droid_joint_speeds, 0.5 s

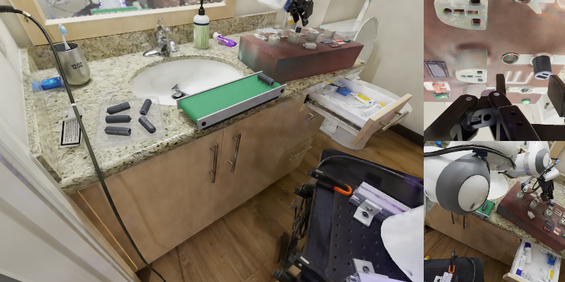R joints -25 41 -31 -83 -24 127 91, 644 406 144, 51 -37 -78, 60 80 0, 44. Camera -309 314 354, 65 30 -70, 45 -89 4

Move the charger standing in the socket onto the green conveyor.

[0.01, 0.08, -0.05, 0.01, -0.01, 0.06, 0.02, 0.50]
